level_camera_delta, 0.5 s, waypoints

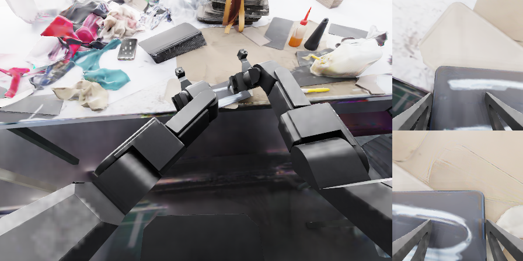R 164 520 513, -29 83 47, 90 8 42, 71. L -36 518 427, -23 83 51, 88 -6 48, 70. Base. Camera 553, 0 86 50, 100 0 0

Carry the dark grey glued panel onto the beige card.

R493509497499498500499 L510509497499500497499
